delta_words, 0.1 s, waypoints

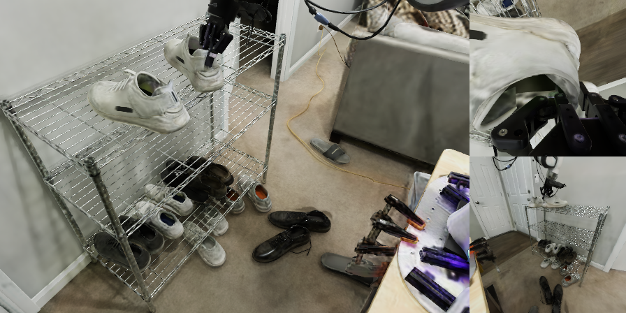R -70 401 805, -32 86 -39, 56 -16 -81, 20. Camera 647, 1 69 73, 100 -2 0

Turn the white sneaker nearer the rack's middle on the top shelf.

R left 17 up 11 away 18 tipaway 1 cw 18 close 20
